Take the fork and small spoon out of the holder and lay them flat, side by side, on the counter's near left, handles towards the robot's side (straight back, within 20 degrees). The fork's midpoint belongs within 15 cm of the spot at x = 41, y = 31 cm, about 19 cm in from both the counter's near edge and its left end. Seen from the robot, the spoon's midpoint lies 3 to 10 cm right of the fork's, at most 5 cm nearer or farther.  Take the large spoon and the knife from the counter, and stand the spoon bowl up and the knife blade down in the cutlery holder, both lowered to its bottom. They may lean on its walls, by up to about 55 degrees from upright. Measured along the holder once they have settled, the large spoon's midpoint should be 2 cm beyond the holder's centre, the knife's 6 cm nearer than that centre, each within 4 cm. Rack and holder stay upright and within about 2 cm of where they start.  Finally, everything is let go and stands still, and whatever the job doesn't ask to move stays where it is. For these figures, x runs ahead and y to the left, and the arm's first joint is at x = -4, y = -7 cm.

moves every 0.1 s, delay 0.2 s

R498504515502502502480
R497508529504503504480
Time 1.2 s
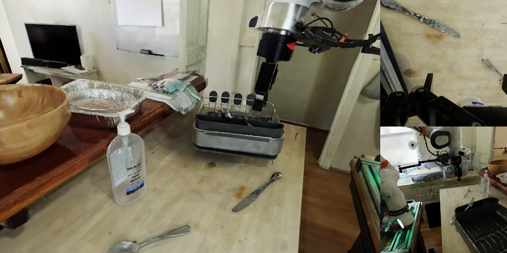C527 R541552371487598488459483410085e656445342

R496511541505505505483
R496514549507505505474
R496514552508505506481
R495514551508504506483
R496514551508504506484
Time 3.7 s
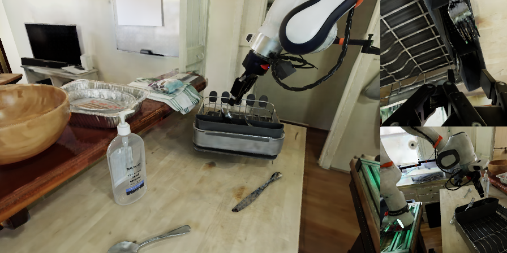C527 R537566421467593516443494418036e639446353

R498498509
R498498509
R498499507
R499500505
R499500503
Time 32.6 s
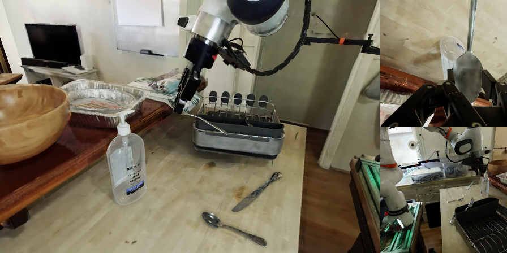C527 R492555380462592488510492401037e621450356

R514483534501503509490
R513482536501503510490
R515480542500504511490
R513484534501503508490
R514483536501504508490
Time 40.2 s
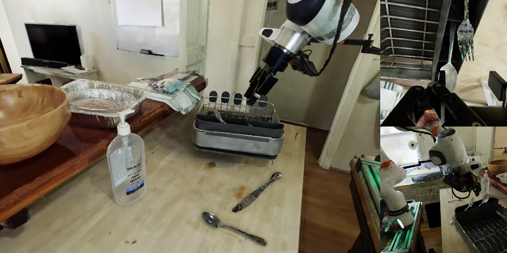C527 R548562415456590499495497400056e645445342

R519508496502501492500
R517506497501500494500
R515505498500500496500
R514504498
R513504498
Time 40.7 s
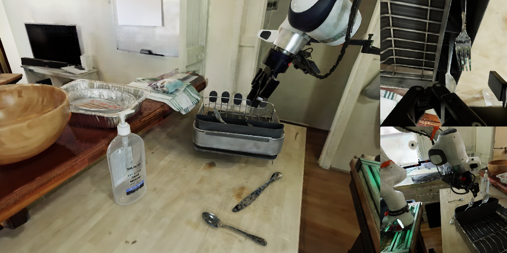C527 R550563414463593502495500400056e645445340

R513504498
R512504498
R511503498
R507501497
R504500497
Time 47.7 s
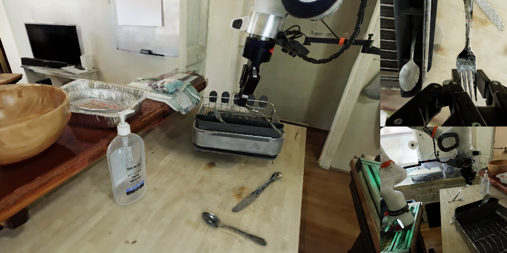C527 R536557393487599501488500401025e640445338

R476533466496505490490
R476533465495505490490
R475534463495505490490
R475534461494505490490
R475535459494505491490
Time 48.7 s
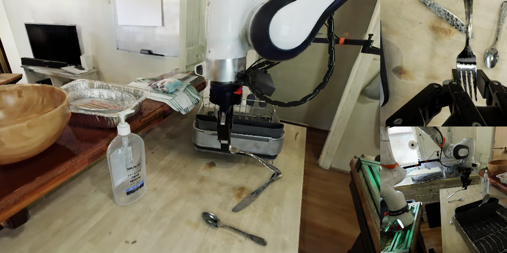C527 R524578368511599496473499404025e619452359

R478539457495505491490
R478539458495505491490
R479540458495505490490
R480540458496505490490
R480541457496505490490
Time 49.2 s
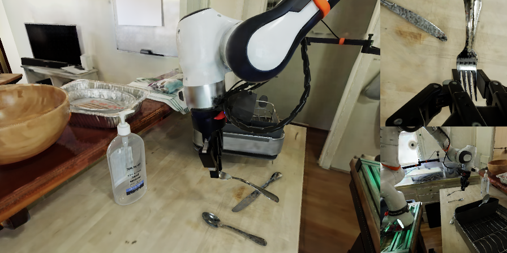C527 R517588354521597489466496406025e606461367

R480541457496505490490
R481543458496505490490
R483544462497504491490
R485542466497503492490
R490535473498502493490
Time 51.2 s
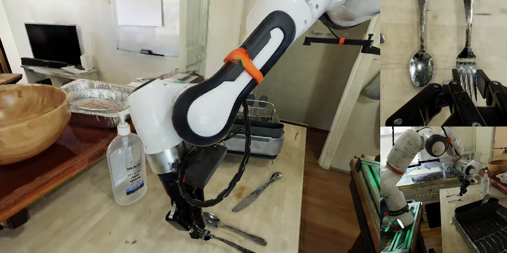C527 R507613334535591478455496411025e582486369

R500514492501499500520
R500510493500500500512
R499505497
hold
R499498501
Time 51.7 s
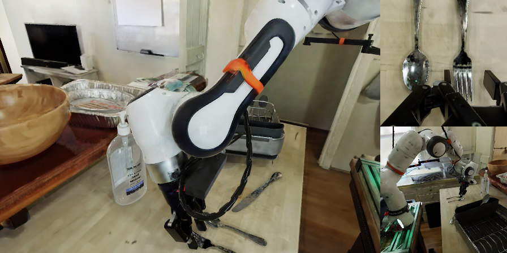C527 R507617332536591479456497410045e580488367

R500498501
R502498499
R502498498
R502498499
R502499499
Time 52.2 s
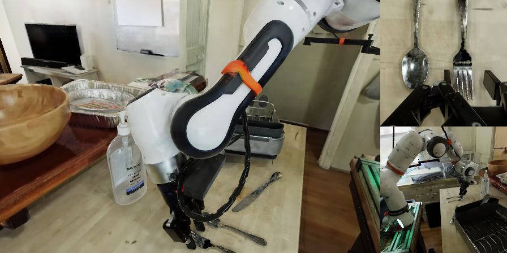C527 R506618333535591479456497410045e580488367

R502499500
R502499500
R502499500
R502499500
R502499500
R502499500
R502499500
R502499500
R502499500
R502499500
R502499500
R501498500
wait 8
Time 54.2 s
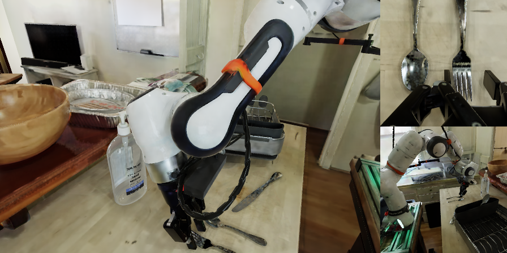C527 R507617332535591478455496411045e580487367

hold
R499483501
R497465503
R503463508501507500500
R509466513502513501500
R518479518503520501495
R524490521504525501495
R526498521504527502493
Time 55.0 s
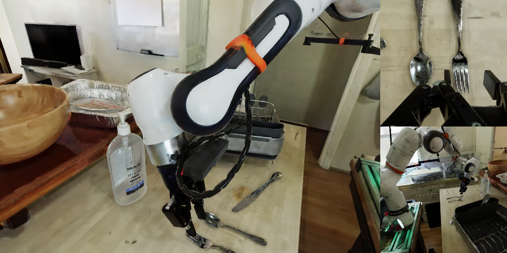C527 R506608334534591477452496413045e583483367

R527500521504528502500
R526500521505529502500
R525498522505529502500
R524496522506529503495
R524496522506529503495
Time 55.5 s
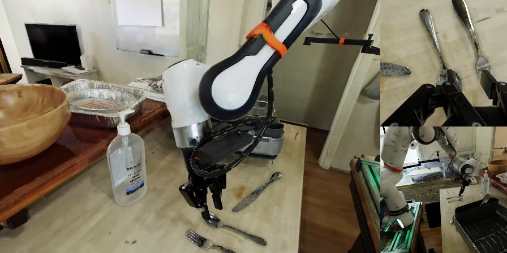C527 R516606342525591468425498434038e594471370

R524495523506529502494
R524495523506529502500
R523495523506529502500
R522495523506528502500
R522494523506528502500
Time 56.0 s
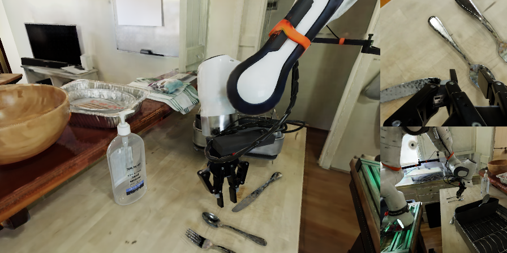C527 R526606350513593466407499463031e604463368

R521494524506528501500
R521493524505529501500
R521493524505529500500
R520493524505528500500
R520493524505528500500
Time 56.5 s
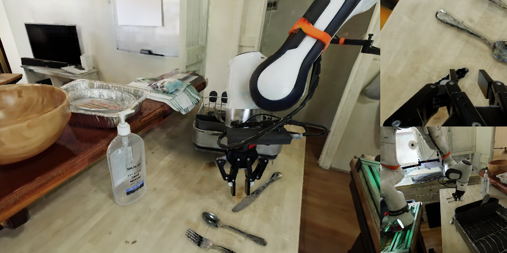C527 R536605358501594467400500497031e612456365

R519493524505528500500
R519493524505528500500
R519493524505528499500
R519493524505528499500
R518493524505528499500
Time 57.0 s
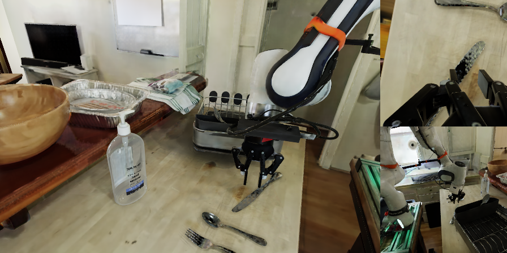C527 R546605366493596472405502531031e619452360

R518493524505528500500
R518493524505528500500
R517493523505527500500
R510493517504520500500
R504499513503514500500
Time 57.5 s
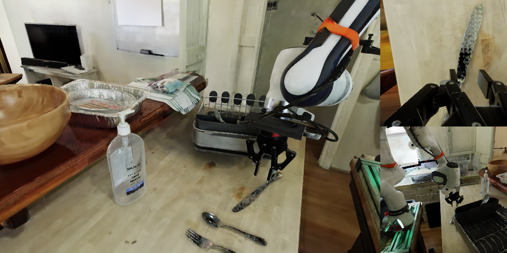C527 R555604374487597479421502561031e625449356

R500504510502509501500
R497509509501506501500
R496511509501505501500
R494512508501503501500
R494512508
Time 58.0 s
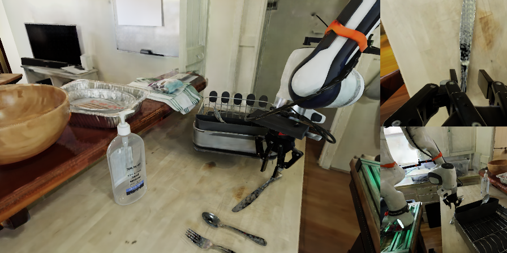C527 R561605377485598484431501573031e627448355

R493512507500502501500
R493512507
R492511507
R490509507
R489506506
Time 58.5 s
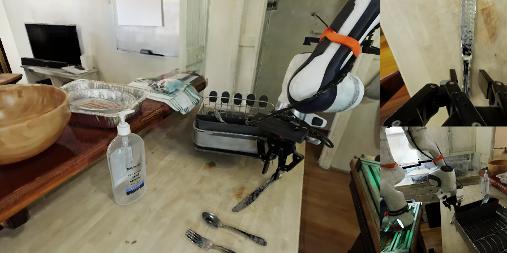C527 R563608378485598485434502575031e625449357

R487504505
R486503505
R486502505
R486502505
R488503504
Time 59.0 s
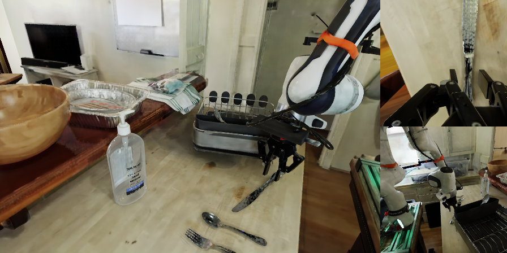C527 R563609379485598485434502575031e623450358

R491503502
R495503501
R498501500
hold
hold
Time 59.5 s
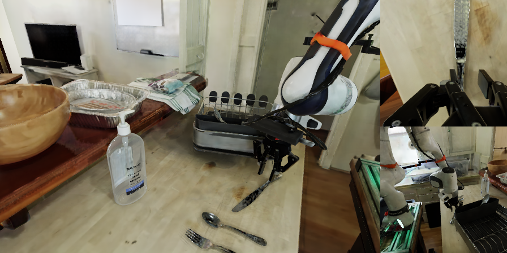C527 R560610380484598485434501575031e622451360

R501498500
R501498500
R501498500
R501498500
R501498500
R501498500
R501498500
R505505502501502500500
R510512503501503500500
R510519502
R508526500
R504525498
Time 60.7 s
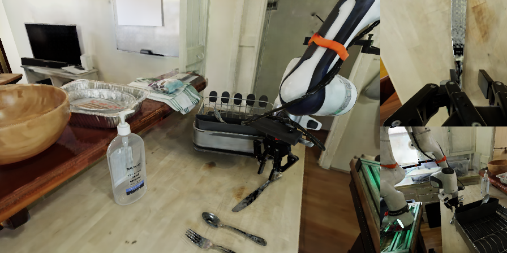C527 R560610381483597486435500576031e621451361

R501522497
R497516497
R495511498
R494508498
R495506498
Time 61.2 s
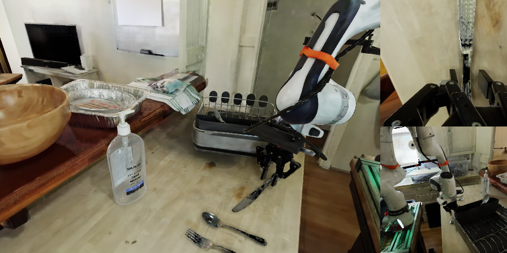C527 R564616381484598487436500576031e617454366

R495505497
R496505497
R497505498499501500470
R498504499499501500470
R499502500499500500472
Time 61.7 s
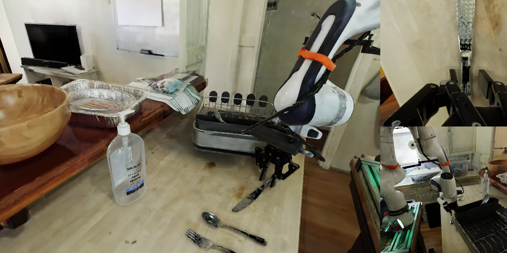C527 R563617381484598486436500577030e616455367

R499501500500500500482
R500500500500500500487
R500500499500500500488
R500500499500500500487
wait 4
R500495499
R500489498
R500473495
R499457492
R500440492
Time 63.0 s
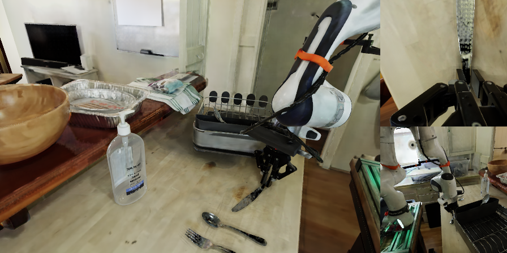C527 R562618381483598486436500577013e616455367

R505429493
R510442494
R514459495
R516477495
R515489495
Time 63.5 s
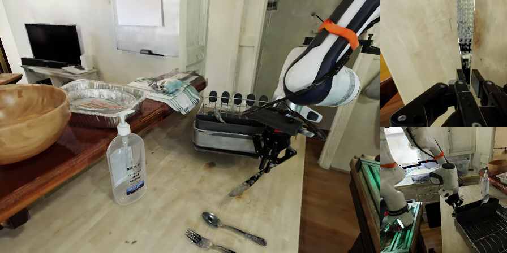C527 R558602380482597485435499576013e627448355

R512494496
R510495496
R507494497
R504494497
R502495498
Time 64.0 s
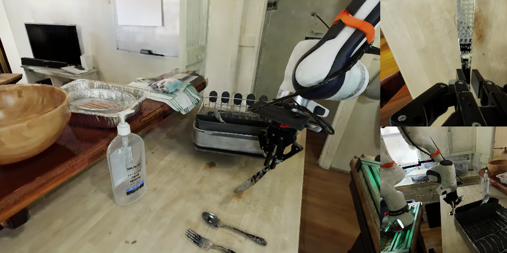C527 R561600379483597486436500577013e632447350

R501497499
hold
hold
R499502501
R499502501
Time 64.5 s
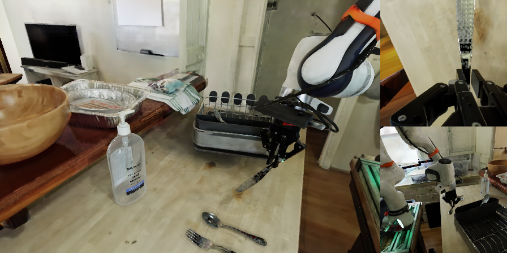C527 R562598379483598486436500577013e634446347

R498502501
R498502501
R498502501
R498502501
R498502501
R498490502503493499490
R497477503506485497490
R496465504508480496490
R497456506509478496490
R498452507510478496490
R500451506511477496490
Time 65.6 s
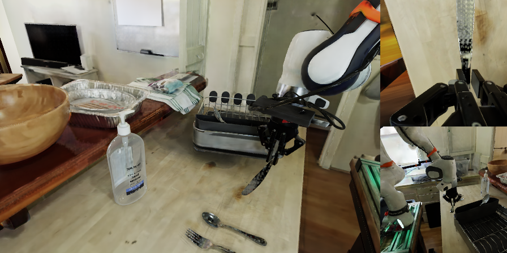C527 R561594379489599488425499566013e637446345

R501452505511476496490
R501454505511475496490
R500456506511475497490
R499457507511474497490
R498460508511474498490
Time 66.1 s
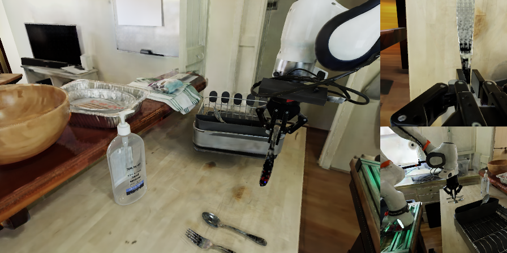C527 R560578381497600498409498541013e647445334

R496463508511473499490
R495467509510473500490
R494470509510473501490
R492473510509473502490
R491475513509472504490
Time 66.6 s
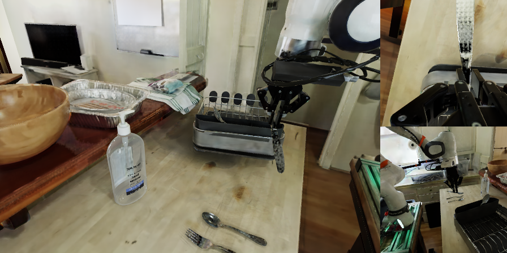C527 R559565386497599511401496511013e654447327

R489477515509472505490
R487480517509472507490
R487482518509472508490
R488484517509472508490
R489485517509472508490
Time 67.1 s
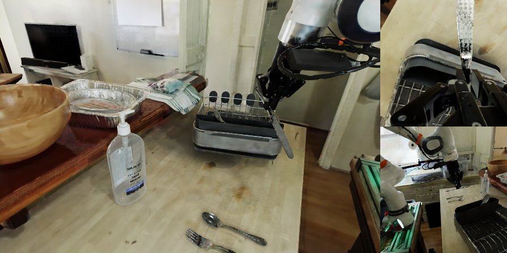C527 R556557392489597520402494479013e659448326

R489484516509471508490
R488484516509471508490
R488483516510471509490
R488483516510472509490
R488484516510472509490
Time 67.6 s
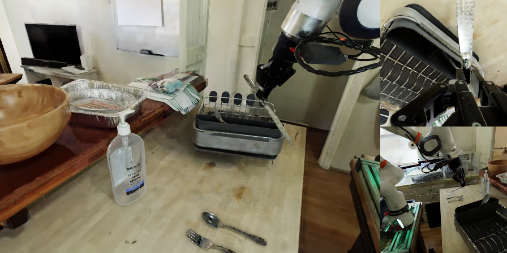C527 R552552399476595522414490451013e662447328

R488483515510472508490
R487483515510472508490
R486483515509472509490
R484483515509472509490
R483483515509473509490
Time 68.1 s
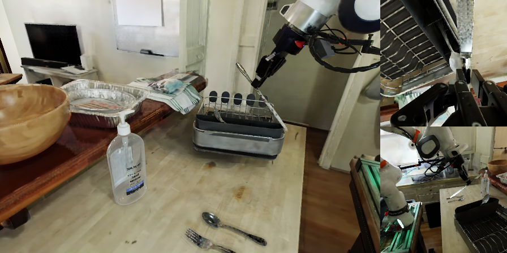C527 R549546408460589522438491422013e667447336

R482481516509473509490
R482484516508474509490
R483486516508475509490
R488504512507481507490
R493519508506487506490
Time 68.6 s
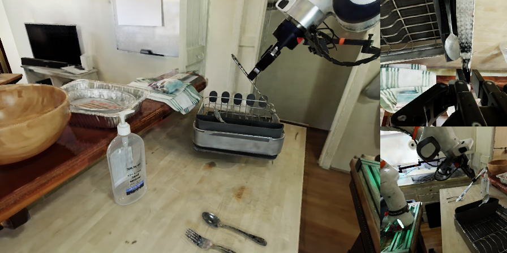C527 R546542414447584514467495406013e672448347

R498533503504492505490
R502542500503496504490
R503539498503498503490
R505540498503499502490
R505537499503499502490
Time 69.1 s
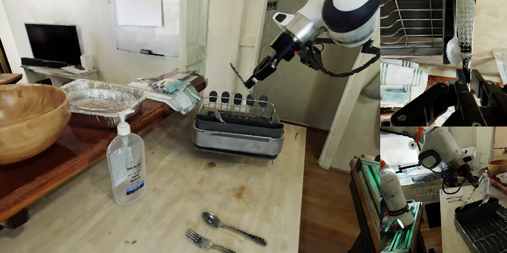C527 R546551417442581509480497402013e671449358

R505535500503499502490
R503523501503499502490
R502519502503499502490
R501515502504500503490
R501514502504500503490
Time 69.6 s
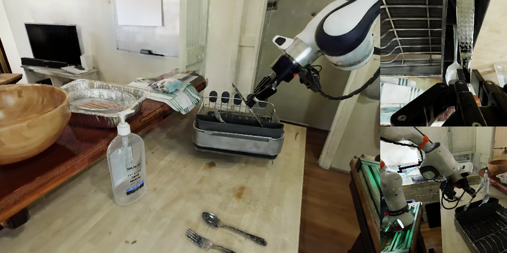C527 R549565416442581508481497402013e667450367

R501513501503500502490
R501511501503500502490
R501508502503500502490
R501508502503500502490
R501507502503500502490
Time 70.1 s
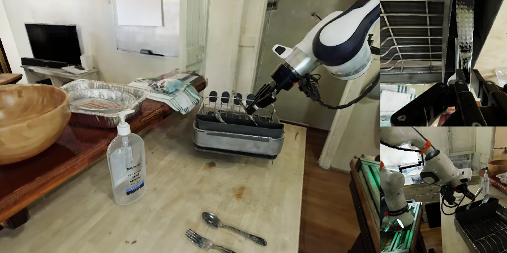C527 R550571416442581508481497402013e665451373

R501507501503500502490
R501504501503500502490
R500502500503500502490
R501501500502500502490
R502500500502500502490
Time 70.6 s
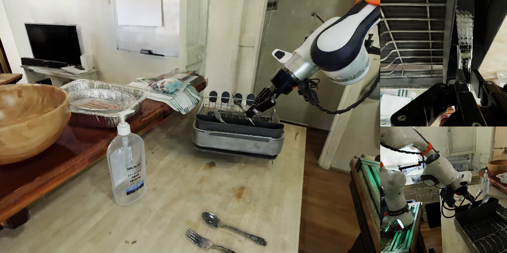C527 R550574416442581509481498402013e663452376

hold
R502500500502500502518
R501500500502500502518
R500499499501500502518
R499498499501499501509
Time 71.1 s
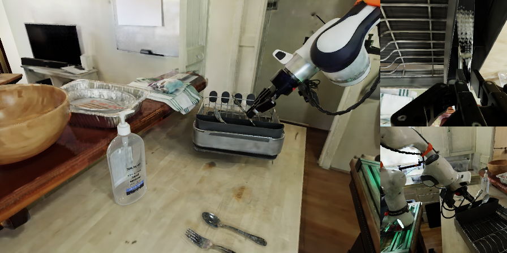C527 R551575416441580510481499402017e663453377

R498497500
R498497501
R499498502
R499498502
R499499502
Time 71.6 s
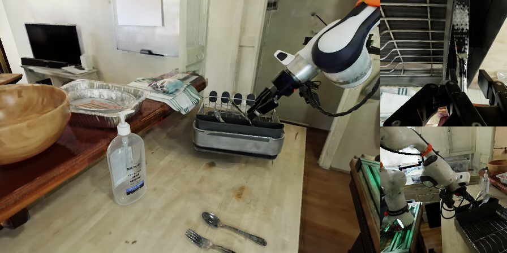C527 R551575416440580510482499402031e664453378

R499499502
R499499502
R499499502
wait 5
R506485499500500500518
R511469498500500500518
R517458498499501499534
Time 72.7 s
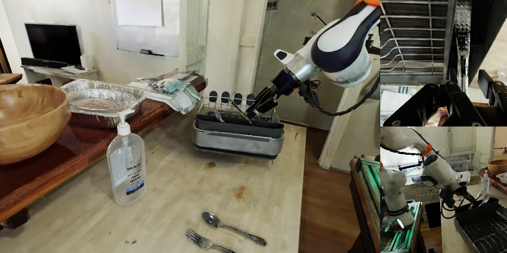C527 R550574416440579511482500402032e665453376

R522454497498502499524
R524453495498502499533
R524450492498501500525
R520464492498501501516
R515479492498501501507
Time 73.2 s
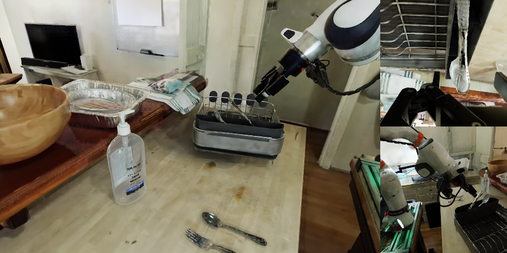C527 R554558417441580512482501402074e673450359

R511493492
R508502491
R507504492
R506504494
R506502496
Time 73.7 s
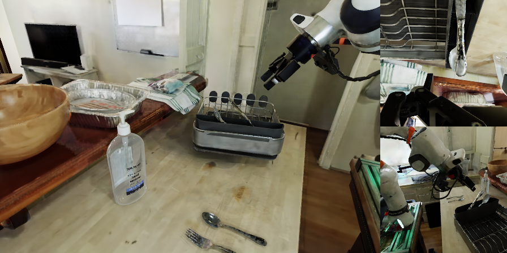C527 R556550416439579512482501402085e681452351

R504501497
R502499498
hold
hold
hold
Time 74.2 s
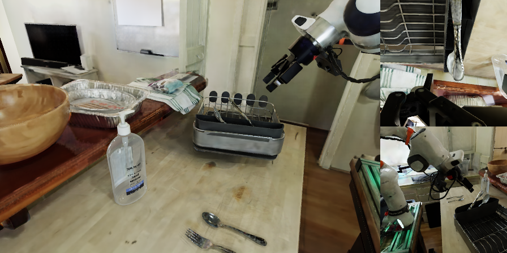C527 R558551415441580511481499402085e682452350

hold
hold
hold
hold
hold
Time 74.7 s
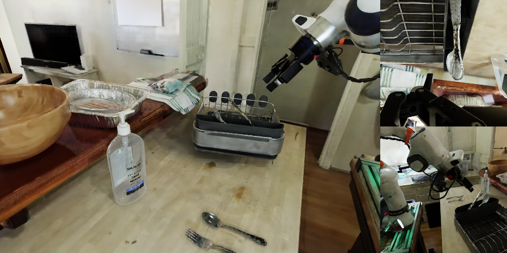C527 R558550414440579511481499402085e682452349

hold
hold
hold
hold
hold
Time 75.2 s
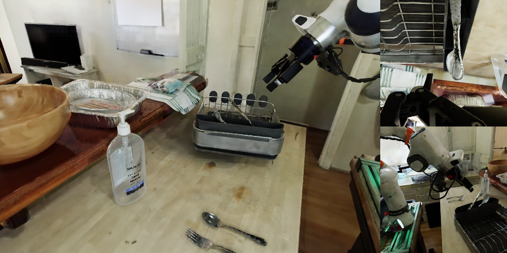C527 R558550414440579511481499402085e682452349

hold
hold
hold
hold
hold
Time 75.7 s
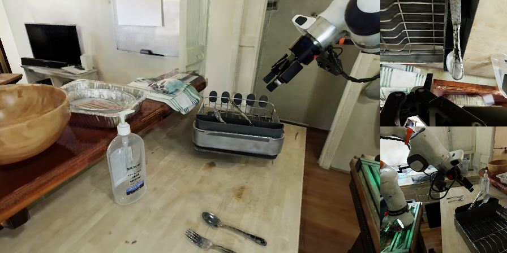C527 R558550414440579511481499402085e682452349

done
